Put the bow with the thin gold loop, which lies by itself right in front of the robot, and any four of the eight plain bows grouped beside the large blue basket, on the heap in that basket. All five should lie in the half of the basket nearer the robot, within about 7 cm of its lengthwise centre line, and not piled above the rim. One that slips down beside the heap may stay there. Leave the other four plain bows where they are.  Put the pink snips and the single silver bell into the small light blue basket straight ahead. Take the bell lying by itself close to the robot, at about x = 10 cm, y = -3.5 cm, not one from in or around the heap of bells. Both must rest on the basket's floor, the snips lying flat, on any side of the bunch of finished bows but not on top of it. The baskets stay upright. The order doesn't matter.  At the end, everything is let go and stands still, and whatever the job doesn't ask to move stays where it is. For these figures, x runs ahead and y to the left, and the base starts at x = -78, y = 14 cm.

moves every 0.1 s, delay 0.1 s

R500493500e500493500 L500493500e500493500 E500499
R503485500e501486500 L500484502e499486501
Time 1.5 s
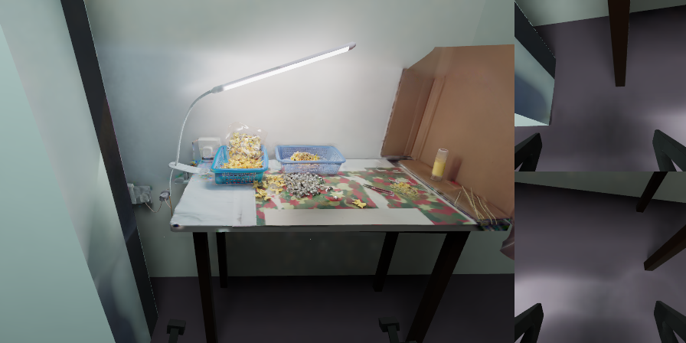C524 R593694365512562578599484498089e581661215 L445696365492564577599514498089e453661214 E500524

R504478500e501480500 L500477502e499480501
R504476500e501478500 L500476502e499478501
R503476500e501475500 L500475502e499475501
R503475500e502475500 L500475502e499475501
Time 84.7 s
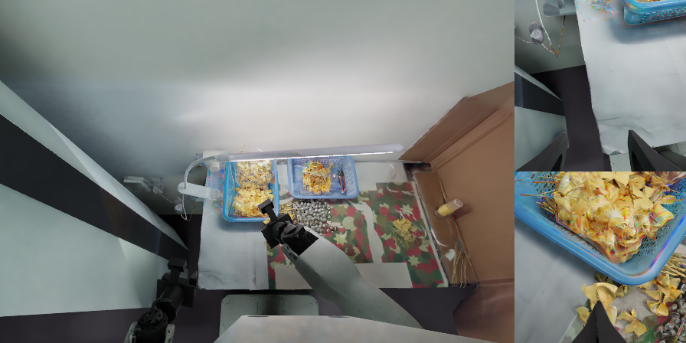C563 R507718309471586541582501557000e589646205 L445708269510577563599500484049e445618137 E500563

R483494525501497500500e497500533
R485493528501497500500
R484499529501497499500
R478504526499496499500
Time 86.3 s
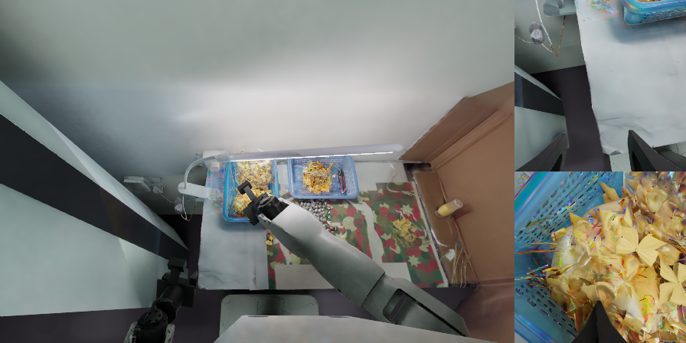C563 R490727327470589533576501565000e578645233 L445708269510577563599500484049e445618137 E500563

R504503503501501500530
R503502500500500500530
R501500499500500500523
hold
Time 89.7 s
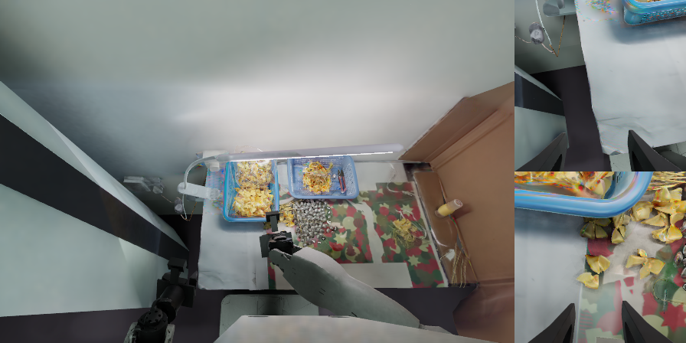C563 R512727297495594533599500515037e593645211 L445708269510577563599500484049e445618137 E500563

R498505502500501500500e484502489
R495506497
R492508492498500501500
R496506496
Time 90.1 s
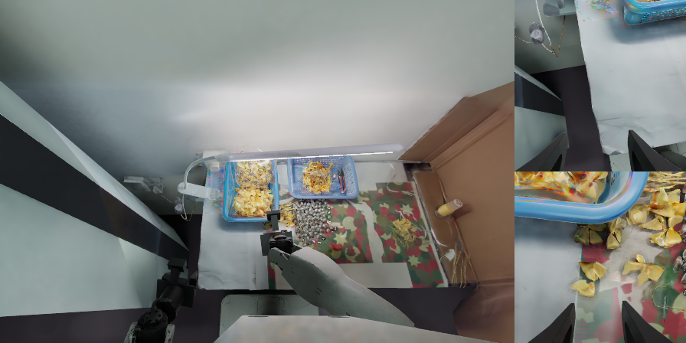C563 R512730298496594533599500513037e589646208 L445708269510577563599500484049e445618137 E500563

R498501500e491500494
R497498501e492500494
R495498498
R494499496
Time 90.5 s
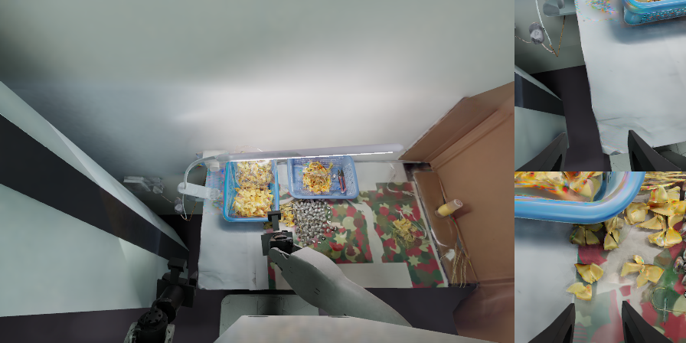C563 R513730299496594534599500512037e587647207 L445708269510577563599500484049e445618137 E500563

R496499497
R497498499
R498498499
R499498499
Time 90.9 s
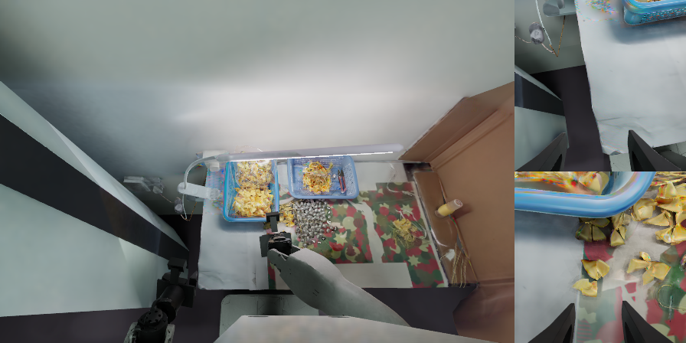C563 R511730298496594533599500513037e587647207 L445708269510577563599500484049e445618137 E500563

hold
hold
hold
hold
R496510510500502500511
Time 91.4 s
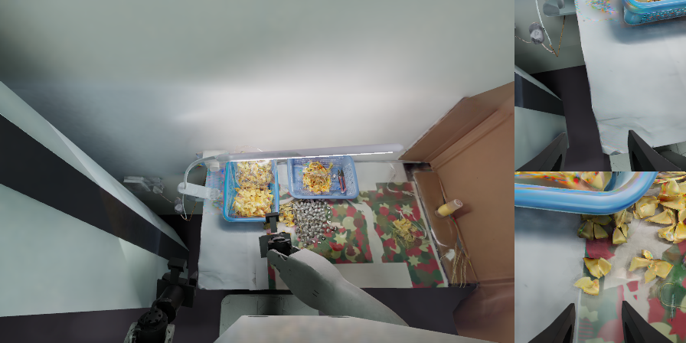C563 R511731298495594533599500513037e586647207 L445708269510577563599500484049e445618137 E500563

R492522519499504500511
R492518517500504500507
R494510513e481501504
R496511507e485501498
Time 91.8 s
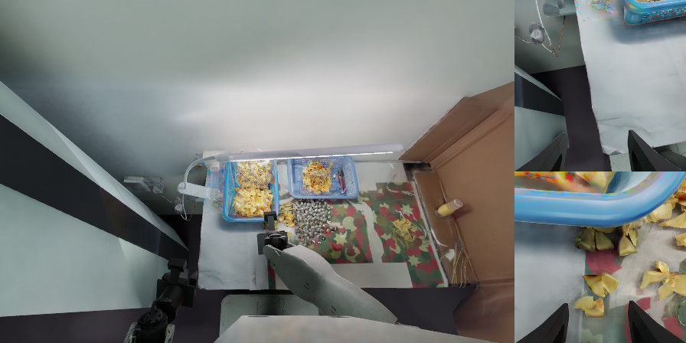C563 R509737301496595532600501510048e581648210 L445708269510577563599500484049e445618137 E500563

R500516499
R498514494
R498506498
R499502502
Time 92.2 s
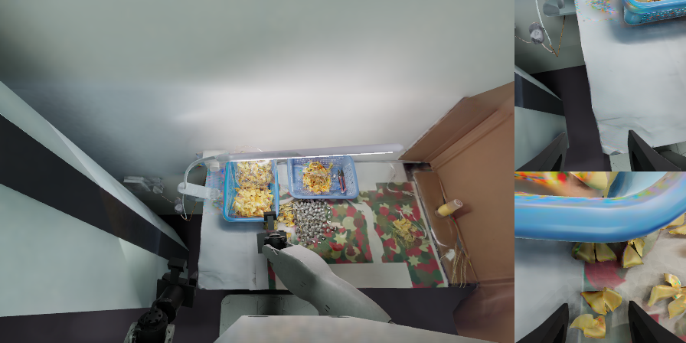C563 R509743302497595532600501509048e578648210 L445708269510577563599500484049e445618137 E500563

R499500502501500500495e494499497
R499498502501500500495e494499497
R499498501500500500492
R498499498499499500492
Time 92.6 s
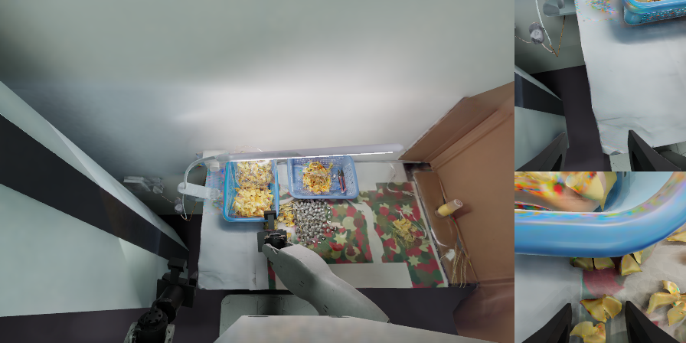C563 R510743303497594533600501508041e576648210 L445708269510577563599500484049e445618137 E500563

R499499499500500500492
R500499500500500500492
R500499501500500500492
R500499501500500500492
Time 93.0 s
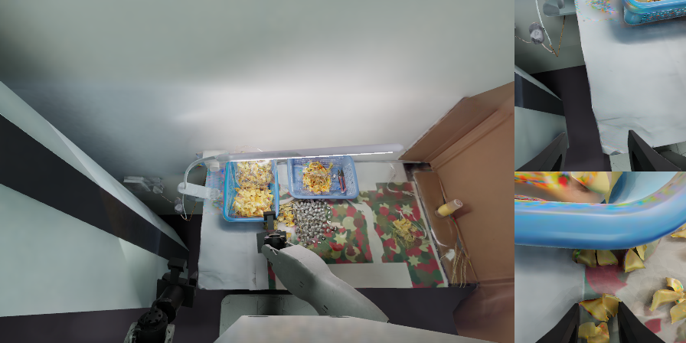C563 R509743303496594533600501509028e576648210 L445708269510577563599500484049e445618137 E500563

R500499501500500500492
R500498500500500500492
R500498500500500500492
R500499500500500500495
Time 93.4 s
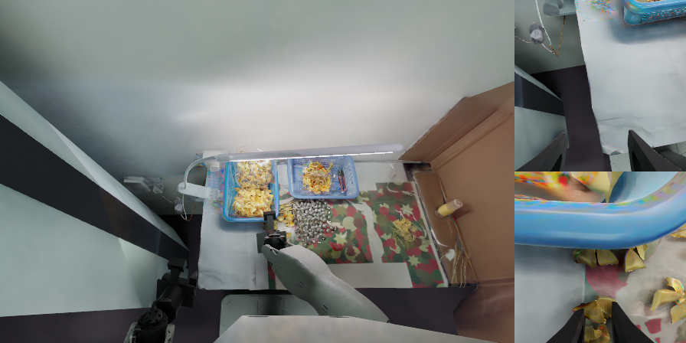C563 R509743302496594533600501509021e576648210 L445708269510577563599500484049e445618137 E500563

R500499500500500500495
R500491500500500500506
R500484500
R500469500503500500500
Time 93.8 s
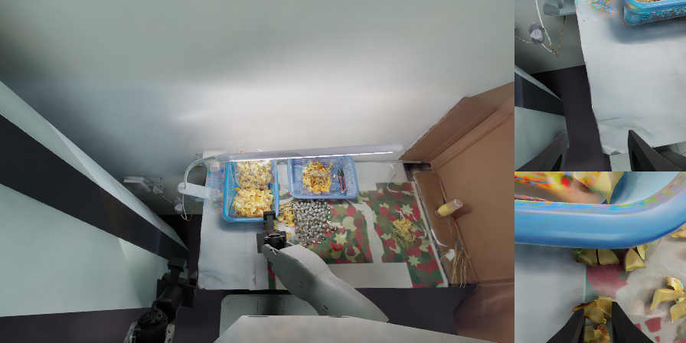C563 R508740303496594533600501509021e577648208 L445708269510577563599500484049e445618137 E500563

R500458500505500500500
R502452498505500501500e503497471
R504452497505500500500e499497469
R503468495503501500500
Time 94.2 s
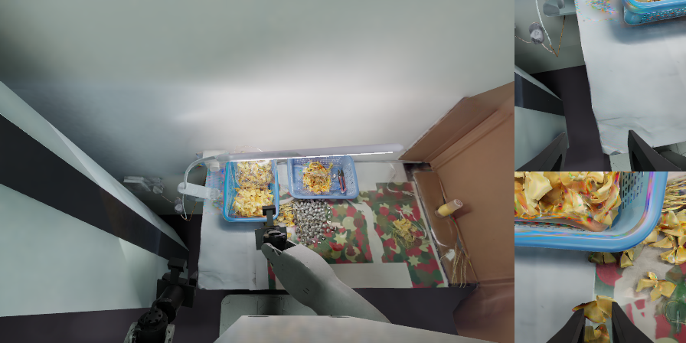C563 R511723305497592540600499508020e578648203 L445708269510577563599500484049e445618137 E500563

R495486493e504498493 Le499499500
R497493497
R501495500
R503496502
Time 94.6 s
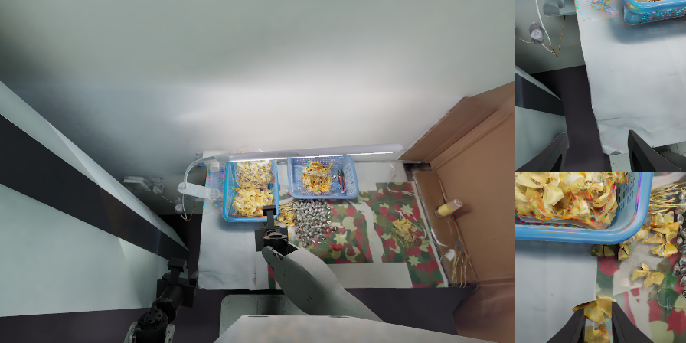C563 R507719302495592540600502509020e578647199 L445708269510577563599500484049e445618137 E500563

R503498501
R503499501
R503499501
R501498501
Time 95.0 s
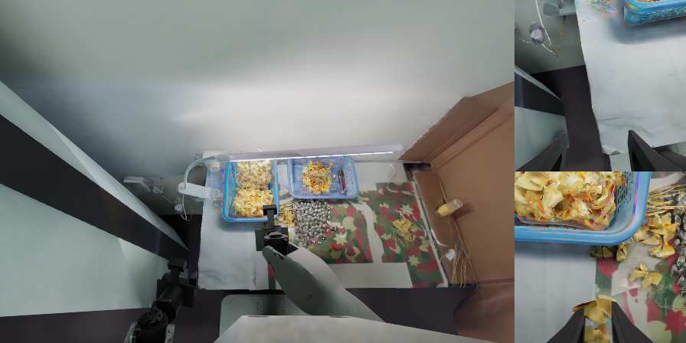C563 R508719302495592540600501509020e578647199 L445708269510577563599500484049e445618137 E500563

R501498501
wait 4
R491498513502494500500
R483498525503489501500
R479496536503487501500
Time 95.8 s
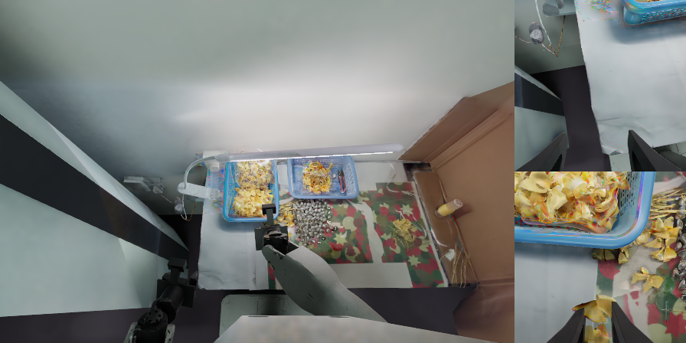C563 R504719304491591540599503516020e579647203 L445708269510577563599500484049e445618137 E500563

R490495529503492500500
R489496528503492500500
R483499526502489500500
R478501528502486500500
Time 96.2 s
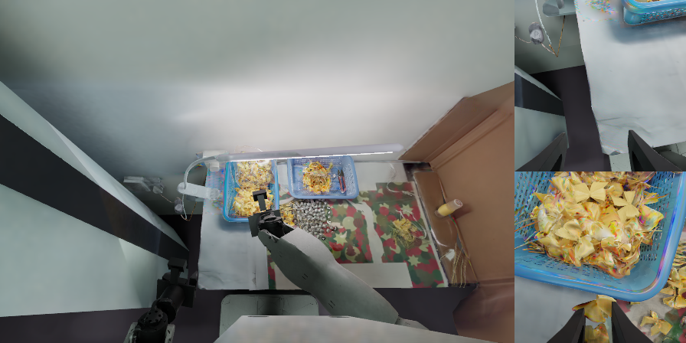C563 R498718315484590541595503530020e580647216 L445708269510577563599500484049e445618137 E500563

R488496528503492500500
R490494531503492499500
R485497530503489499500e504491543
R478500530502486500500e504488551
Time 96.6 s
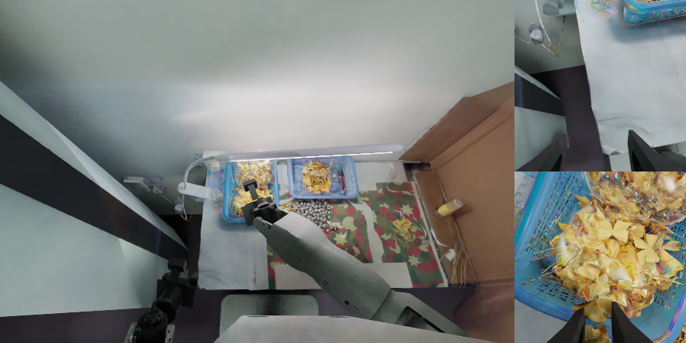C563 R491718324479589541590502544020e580646229 L445708269510577563599500484049e445618137 E500563

R488495529503492500500
R491495535504493500500
R485500533503490500500
R479506528501488500500e492484545
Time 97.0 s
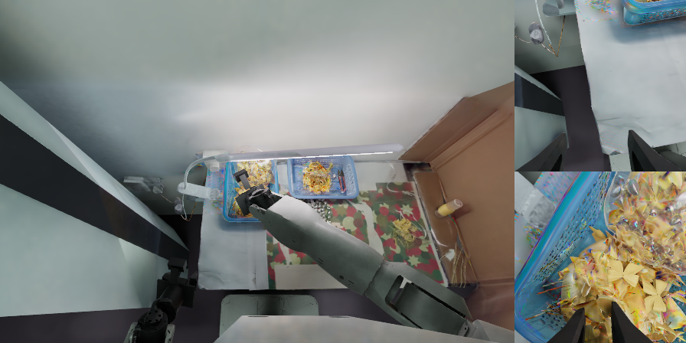C563 R486719334472588539583501556020e580642244 L445708269510577563599500484049e445618137 E500563

R486499526502493500500e494486534
R490501522501497500500
R492510514500499499500
R491519504498499498500
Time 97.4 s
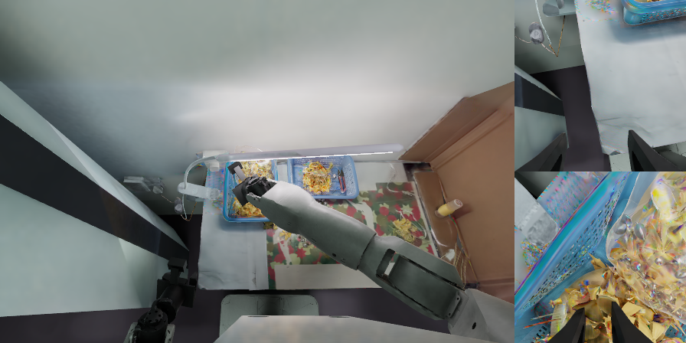C563 R484720344471588539580500560020e576638254 L445708269510577563599500484049e445618137 E500563

R490516500
R490509502499499500500
R494505504e493494510
R496505504e496495509
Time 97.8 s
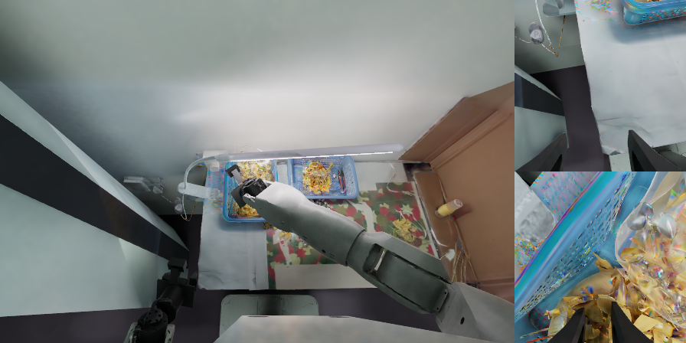C563 R481726343472589536579500562020e572638256 L445708269510577563599500484049e445618137 E500563

R498505502
R499506501
R497506499
R495506499
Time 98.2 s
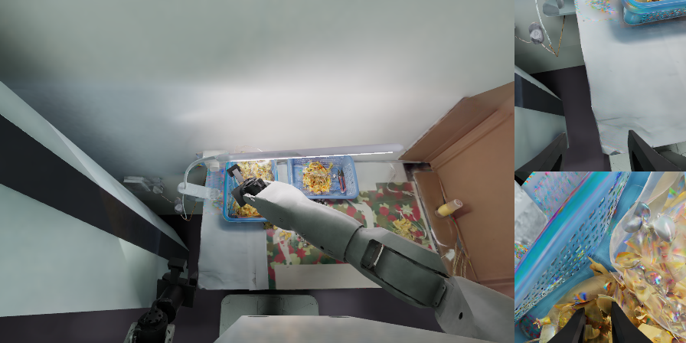C563 R482729344472589536579500561020e571637259 L445708269510577563599500484049e445618137 E500563

R495502499500499500514
R496500500500499500513
R496498500500499500509
R496498499
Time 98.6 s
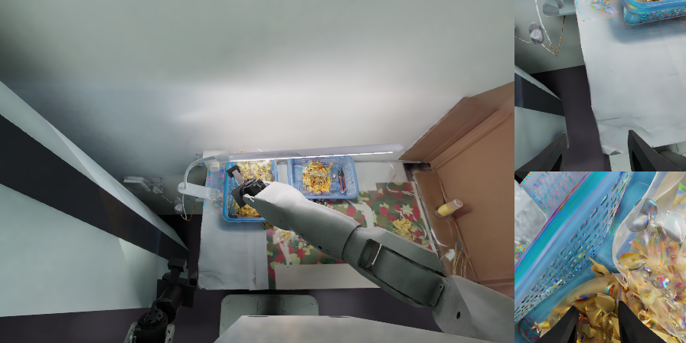C563 R481730344472589536579500561032e570637259 L445708269510577563599500484049e445618137 E500563

R496499498
R497500498
R497499498
R498499499
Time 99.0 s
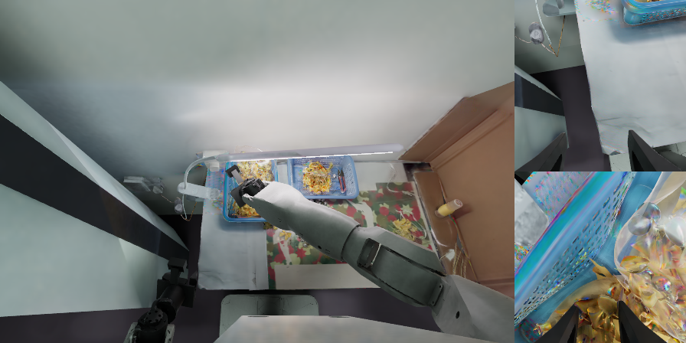C563 R481730344472589536579500562032e570637259 L445708269510577563599500484049e445618137 E500563

hold
hold
R505477494502499502500
R511456488504499504500
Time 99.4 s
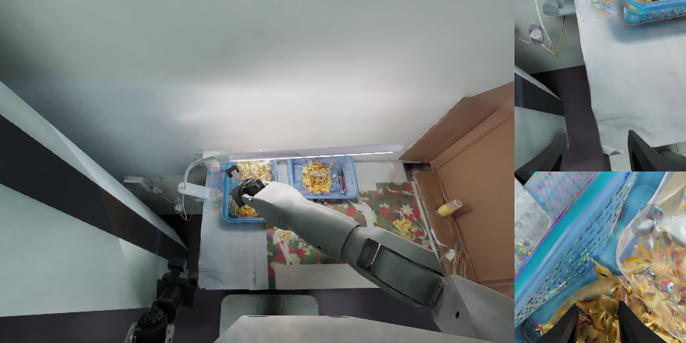C563 R479727343471589536578500563032e573637258 L445708269510577563599500484049e445618137 E500563

R522462481503495503512
R538488477501493500512
R544502475499491497508
R530501484500495498500
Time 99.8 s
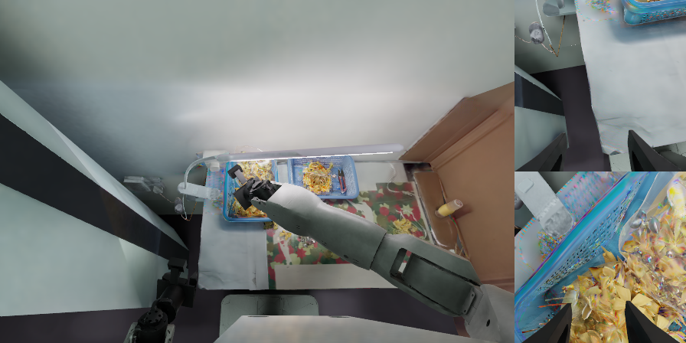C563 R486717337465586537573501568043e586637255 L445708269510577563599500484049e445618137 E500563

R525499486500494499500
R525498482500492500500e535486502
R529498475499490500500e542483502
R531500490500495498500
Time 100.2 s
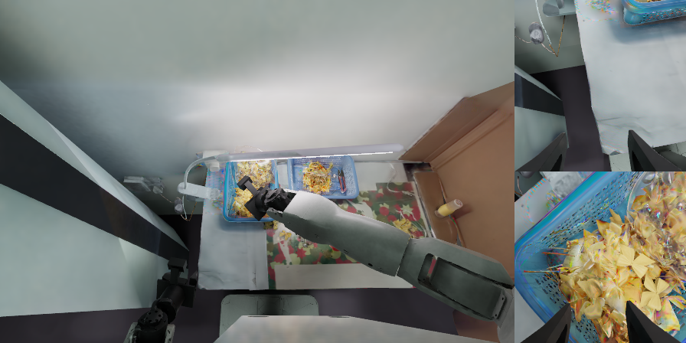C563 R495718325460587529563502578044e601633254 L445708269510577563599500484049e445618137 E500563

R533499495501495498500
R530496489501492499500
R529496479500490500500
R527499488501494499500
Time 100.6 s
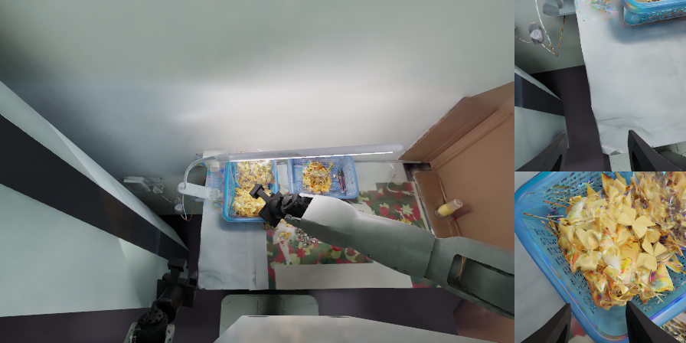C563 R504718321459587526556501583044e611629254 L445708269510577563599500484049e445618137 E500563

R530501489501494498500
R529498485500492499500
R530496481500490500500
R526498489500494499500
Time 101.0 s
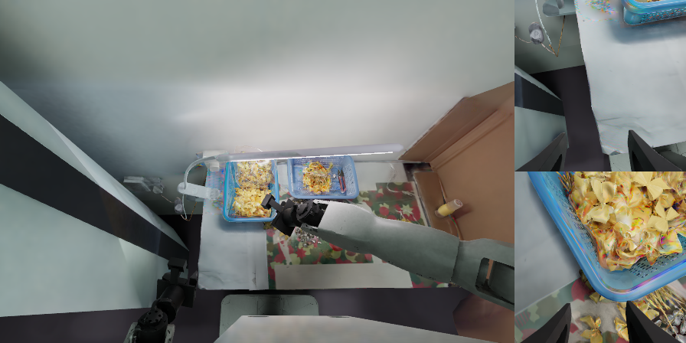C563 R514719314457588521546501589044e621624252 L445708269510577563599500484049e445618137 E500563

R529500490500495498500
R529499485501492499500
R528499481500490500500
R526500487500494499500
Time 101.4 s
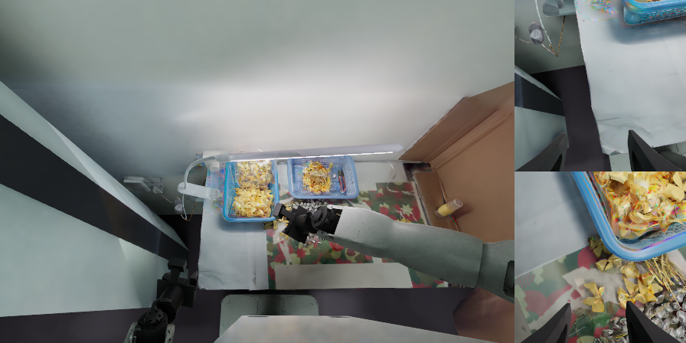C563 R524720305456588515534501594044e629618251 L445708269510577563599500484049e445618137 E500563

R517508498500498498500
R506512503
R499513502500499499500
R497512498
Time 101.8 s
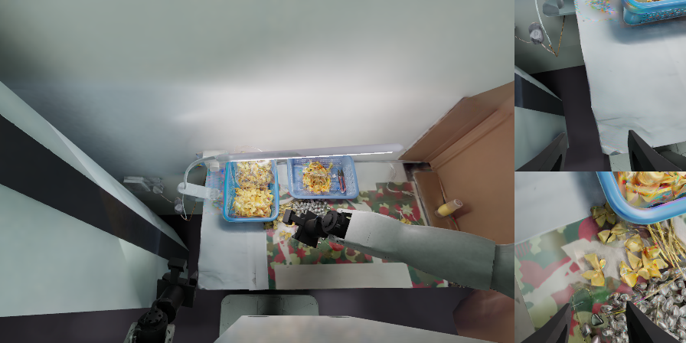C563 R530724305458590514533500594044e632616250 L445708269510577563599500484049e445618137 E500563

R498510498
R500508500500499500500
R501507500
R500507498500499499500
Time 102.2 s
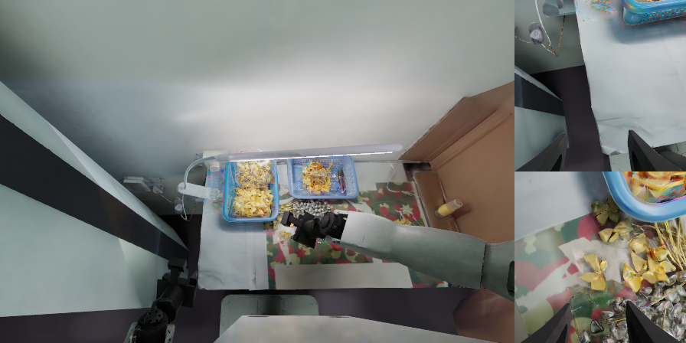C563 R530728305458590514532500595044e630618251 L445708269510577563599500484049e445618137 E500563

R499506499
R499505499
R499503499
hold
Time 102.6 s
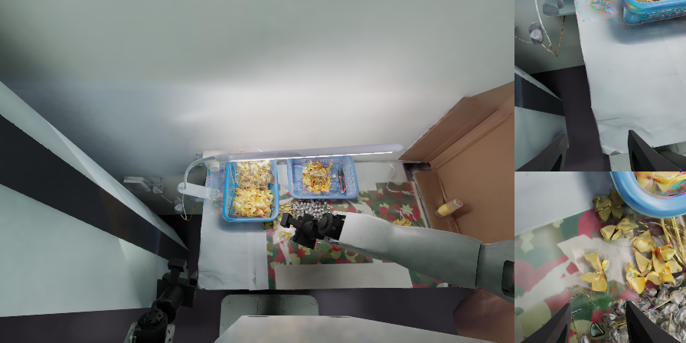C563 R530730305459590513531500595044e628619251 L445708269510577563599500484049e445618137 E500563

hold
hold
hold
hold
hold
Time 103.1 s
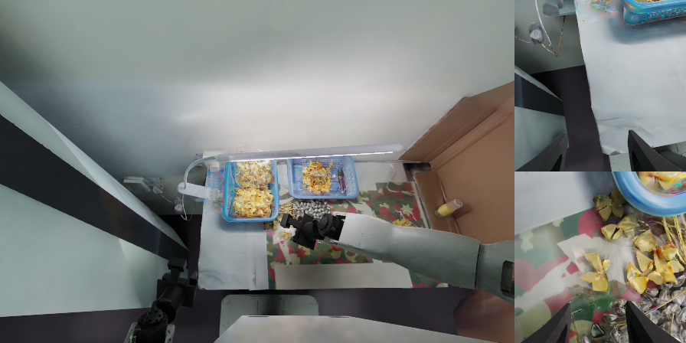C563 R530731304459590513531500595044e628619251 L445708269510577563599500484049e445618137 E500563

hold
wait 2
R489508502500497499500
R478518505500495499500
R475517504499495500500
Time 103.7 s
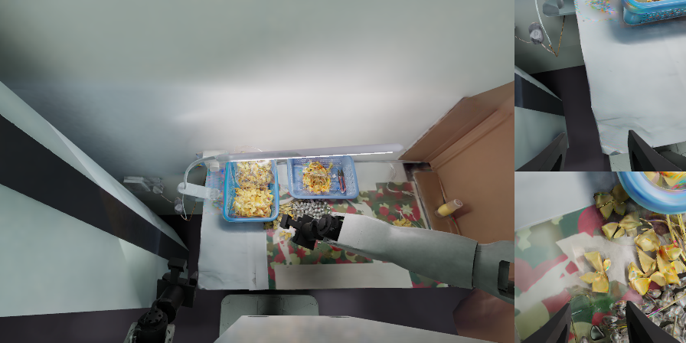C563 R529734304460591512529500596044e626620252 L445708269510577563599500484049e445618137 E500563

R481512506
R493513507
R503514506e491508494
R505511502e494507492
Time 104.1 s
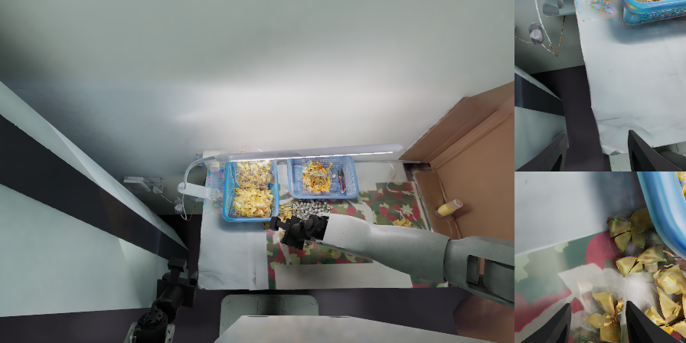C563 R522740305458590511525500597044e618624255 L445708269510577563599500484049e445618137 E500563

R500507497
R498504495
R497500499500500501495
R499499500500500500495
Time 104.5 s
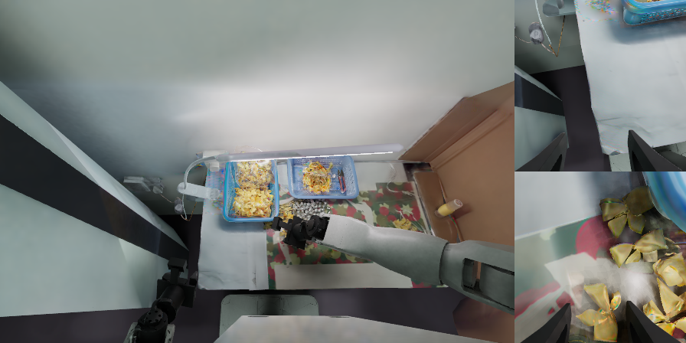C563 R524743306459591510526500597043e617626253 L445708269510577563599500484049e445618137 E500563

R498499500500500500492
R499499501501500500492
R499498502501501500492
R499498503501501500492
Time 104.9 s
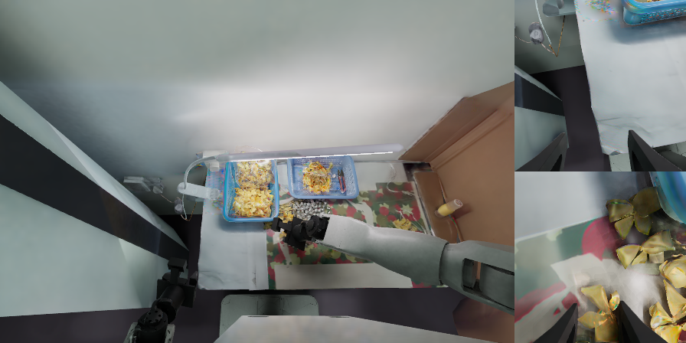C563 R523743304459591509525502597030e617626253 L445708269510577563599500484049e445618137 E500563

R500499504501501500492
R500499504502501500492
R500499504502501500495
R501499505502501500495
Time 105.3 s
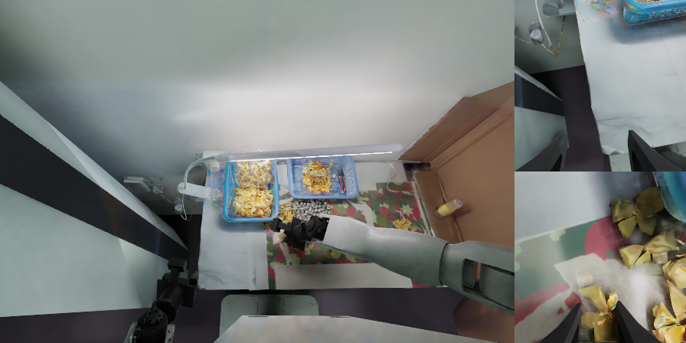C563 R523743304459591508525502597027e617626253 L445708269510577563599500484049e445618137 E500563

R501492505502501500506
R501485505
R501468503501500502500
R503456502501500504500
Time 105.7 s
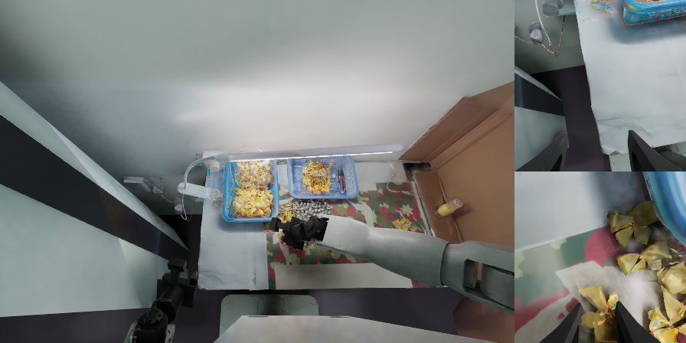C563 R521740304458590510525501597027e619625252 L445708269510577563599500484049e445618137 E500563

R507449506502501505500
R509447508502501504500
R507462505501501503500
R504478504e512493494
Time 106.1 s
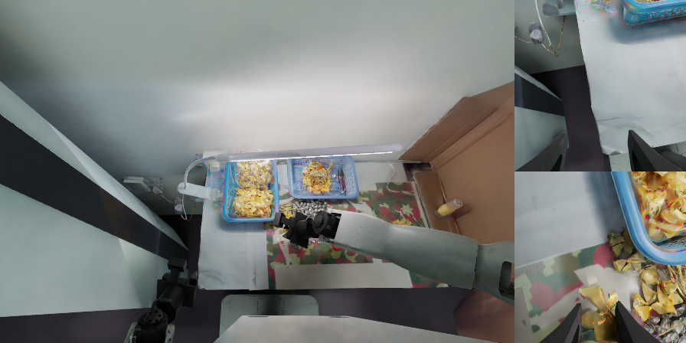C563 R522720304451586512525501597027e628619251 L445708269510577563599500484049e445618137 E500563

R505492503e504498495
R502497499
R501499495
R501500497
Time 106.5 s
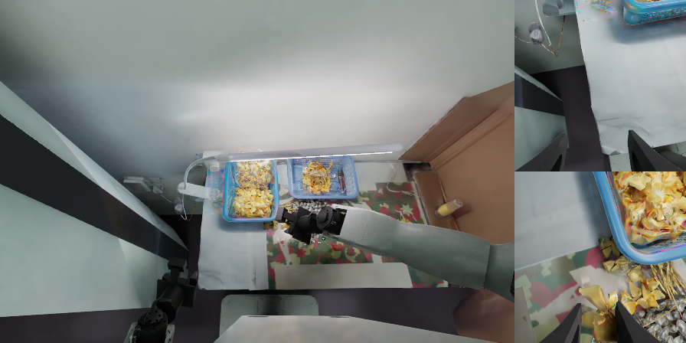C563 R522718306451586513526500597027e630618250 L445708269510577563599500484049e445618137 E500563

hold
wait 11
R492498511501508500500
R484497523501516500500
R476497527500519501500
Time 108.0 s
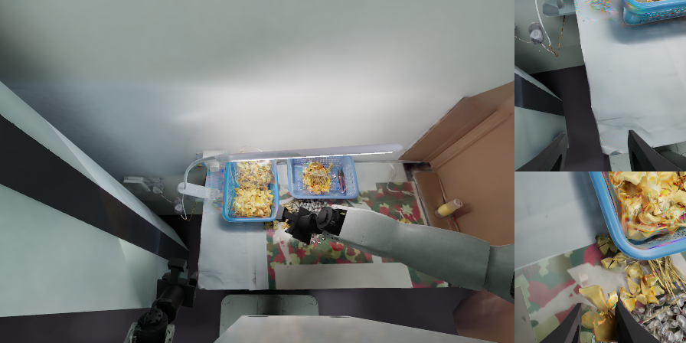C563 R523718309453587517533499594027e629620249 L445708269510577563599500484049e445618137 E500563

R470497522499518502500
R471499521499518501500
R474500522499519500500
R474502523499519500500
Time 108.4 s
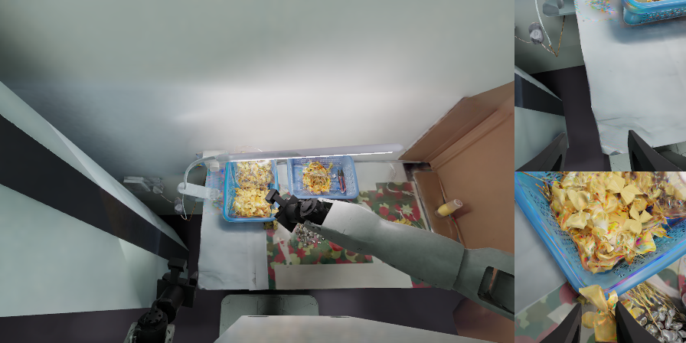C563 R514717321459586529557499582027e618628247 L445708269510577563599500484049e445618137 E500563

R472504521499518501500
R479504511499511501500
R484511504497504500500
R491516503497502498500
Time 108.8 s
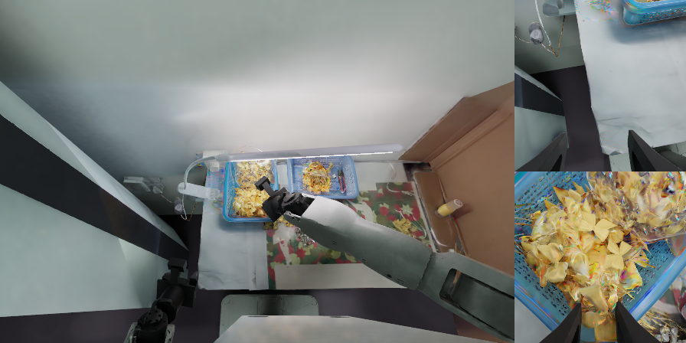C563 R505718329465586536572500569027e605635246 L445708269510577563599500484049e445618137 E500563

R497518508498503497500
R495512509498502498500e487499513
R492506508e491497514
R495502509
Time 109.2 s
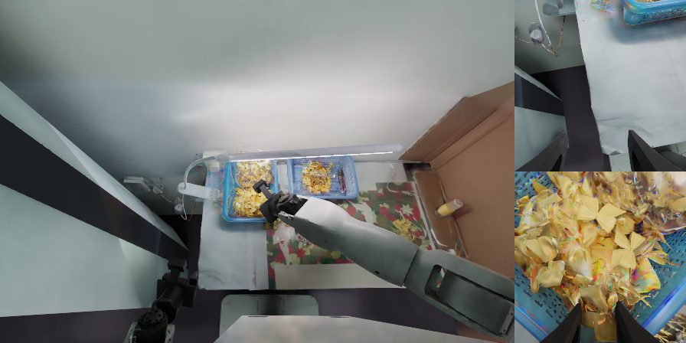C563 R505726328469589532574501568027e600636247 L445708269510577563599500484049e445618137 E500563

R498502509
R500505504
R500506502
R498505501
